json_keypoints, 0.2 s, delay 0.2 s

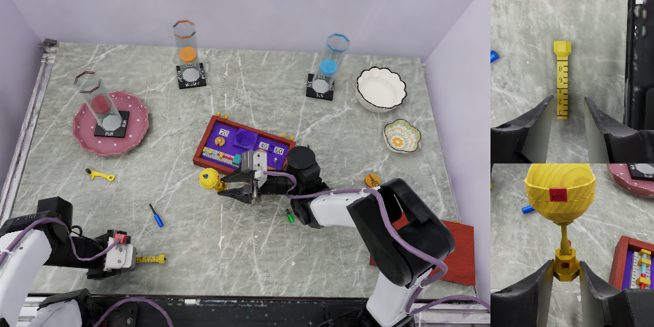R 287 29 81, 1 99 -12, 100 0 9, 26. L 121 226 42, 1 -77 -64, -100 -3 1, 32. Camera 11 12 851, 40 -4 -92, 1 -100 5
{"right": {"points": [285.3, -90.0, 95.1, 264.1, 29.2, 78.9, 309.6, 29.1, 82.8]}, "left": {"points": [119.7, 318.3, 119.3, 95.2, 225.6, 42.5, 147.5, 227.1, 41.9]}}

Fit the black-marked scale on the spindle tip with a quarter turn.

{"right": {"points": [285.3, -90.0, 95.1, 271.4, 29.2, 79.5, 302.3, 29.1, 82.2]}, "left": {"points": [126.4, 314.5, 102.0, 103.7, 222.3, 24.2, 155.8, 223.8, 24.6]}}
